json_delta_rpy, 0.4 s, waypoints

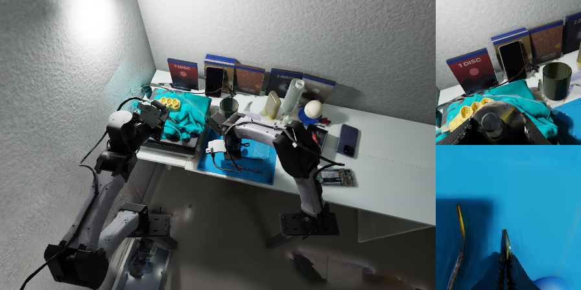R 277 -31 14, 0 -2 -100, 100 3 0, 6. L 311 204 290, 85 -44 -28, -51 -84 -22, 31. Camera -160 31 946, 47 -1 -88, -1 -100 0

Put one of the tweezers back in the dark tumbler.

{"right": {"position": {"x": 9.3, "y": 4.1, "z": 67.7}, "rotation": {"roll": 7.8, "pitch": -7.1, "yaw": -2.5}, "grip": 0.01}, "left": {"position": {"x": -0.1, "y": -0.1, "z": 0.0}, "rotation": {"roll": 0.0, "pitch": 0.1, "yaw": 0.0}, "grip": 0.30}}
